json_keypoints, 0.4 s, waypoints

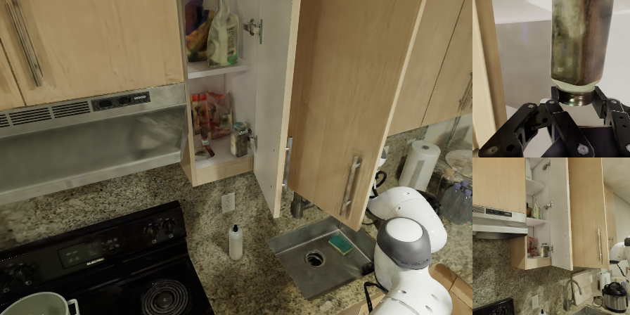R 749 -570 716, 86 -51 -3, 51 86 0, 44. Camera -134 267 1282, 75 -36 -55, -44 -90 0
{"arm": {"points": [645.8, -508.7, 720.2, 732.6, -597.4, 716.1, 765.3, -542.4, 716.4]}}

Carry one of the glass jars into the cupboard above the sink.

{"arm": {"points": [654.3, -499.8, 718.5, 752.7, -569.4, 714.3, 764.2, -549.1, 714.2]}}
